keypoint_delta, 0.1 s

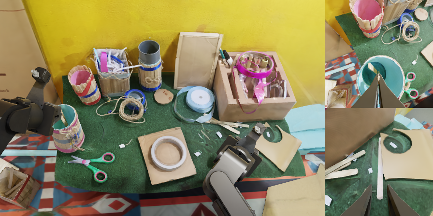R 281 725 337, 49 65 57, 76 0 -65, 24. L -223 608 357, 30 81 50, 93 -14 -34, 0. Camera 738, 5 84 54, 100 -6 0

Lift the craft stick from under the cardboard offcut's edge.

R501503502503503494496503499 L499499501495501500504500497
